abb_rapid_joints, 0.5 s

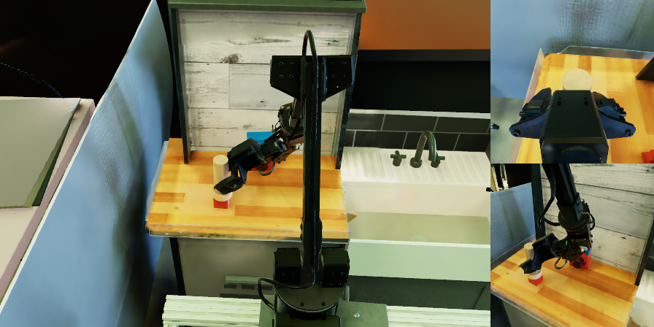R joints 5 29 29 71 60 -146, 283 153 81, -7 81 -58, 100 10 1, 51. Camera -416 59 723, 76 5 -65, 7 -100 0
MoveAbsJ [4.9,29.0,29.1,71.3,60.3,-145.9], vmax, fine, tool0;
g_MoveTo 51.5;

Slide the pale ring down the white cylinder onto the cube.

MoveAbsJ [-11.7,22.7,26.6,56.4,73.0,-141.8], vmax, fine, tool0;
g_MoveTo 53.2;
